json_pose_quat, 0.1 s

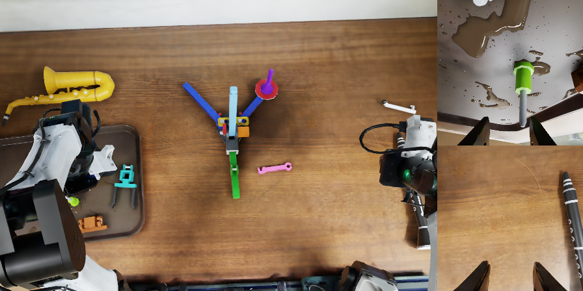R 246 -326 193, 49 -7 -87, -15 -99 0, 32. L 250 374 75, -22 43 -87, -84 -53 -6, 29. Camera 27 35 890, 36 -1 -93, -4 -100 0
{"right": {"position": [0.246, -0.326, 0.193], "rotation": [0.018, 0.964, -0.075, 0.256], "gripper": 0.032}, "left": {"position": [0.250, 0.374, 0.075], "rotation": [0.144, -0.851, 0.461, 0.205], "gripper": 0.029}}

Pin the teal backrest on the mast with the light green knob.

{"left": {"position": [0.234, 0.378, 0.060], "rotation": [0.131, -0.840, 0.477, 0.223], "gripper": 0.030}}
